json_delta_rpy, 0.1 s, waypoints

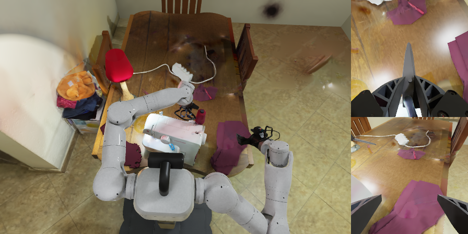R 357 -413 267, 73 31 -61, 38 -92 -2, 89. L 519 -92 251, 32 -14 -94, -40 -92 0, 24. Camera -182 -26 1272, 53 0 -85, 5 -100 3

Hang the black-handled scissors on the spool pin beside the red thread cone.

{"left": {"position": {"x": 0.3, "y": 0.0, "z": -4.0}, "rotation": {"roll": -0.1, "pitch": -0.1, "yaw": 0.3}, "grip": 0.00}}
